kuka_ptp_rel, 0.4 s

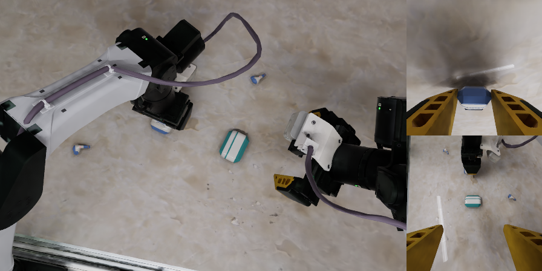R joints 11 85 59 -42 -38 -57, 298 -145 147, 18 66 -73, 97 -26 1, 87. L joints -30 127 96 -60 5 -15, 354 91 20, -6 -4 -100, -23 -97 6, 44. Camera 154 -24 769, 23 4 -97, 19 -98 0

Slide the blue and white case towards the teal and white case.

R: GRIP(88.2)
L: PTP_REL {A1 -2.07, A2 -1.27, A3 -2.10, A4 0.82, A5 -3.29, A6 14.59}
L: GRIP(0.0)
